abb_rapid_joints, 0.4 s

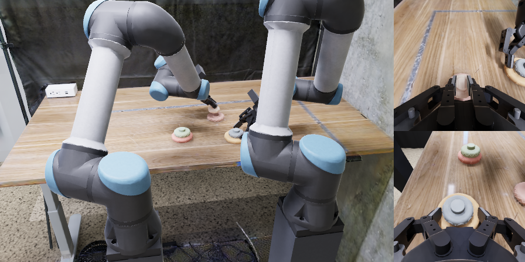R joints -207 -70 130 -125 -51 -126, 449 -156 27, 1 71 -71, 100 0 1, 72. L joints -206 -50 97 -162 -129 55, 625 -84 77, 0 -71 -71, -100 0 0, 20. Camera -651 167 713, 85 -12 -51, -15 -99 -1
T_ROB_R: MoveAbsJ [-207.4,-70.5,129.7,-124.9,-50.9,-126.3], vmax, fine, tool0;
T_ROB_R: g_MoveTo 71.8;
T_ROB_L: MoveAbsJ [-206.3,-49.5,97.5,-162.1,-129.2,54.9], vmax, fine, tool0;
T_ROB_L: g_MoveTo 19.7;

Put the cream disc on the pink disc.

T_ROB_R: g_MoveTo 71.6;
T_ROB_L: MoveAbsJ [-206.4,-49.2,97.4,-162.1,-129.1,54.8], vmax, fine, tool0;
T_ROB_L: g_MoveTo 0.0;
